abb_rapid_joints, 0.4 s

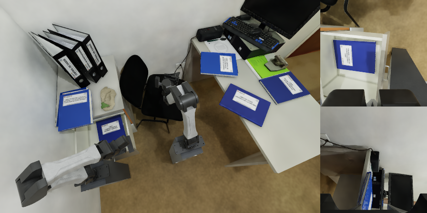R joints 7 121 48 64 40 -86, 473 -395 90, 83 -55 -12, 11 -5 99, 46. L joints -70 75 38 -46 -12 17, 102 165 23, 24 -2 -97, -97 -7 -23, 0. Camera -92 -87 906, 41 -12 -91, -29 -96 0
T_ROB_R: MoveAbsJ [6.7,121.3,48.4,64.2,40.1,-85.9], vmax, fine, tool0;
T_ROB_R: g_MoveTo 46.2;
T_ROB_L: MoveAbsJ [-70.2,75.4,37.7,-46.3,-12.3,16.7], vmax, fine, tool0;
T_ROB_L: g_MoveTo 0.0;

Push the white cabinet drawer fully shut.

T_ROB_R: MoveAbsJ [1.4,127.5,54.2,65.6,46.0,-86.2], vmax, fine, tool0;
T_ROB_R: g_MoveTo 45.7;
T_ROB_L: MoveAbsJ [-74.8,88.9,33.5,-29.8,-9.7,15.9], vmax, fine, tool0;
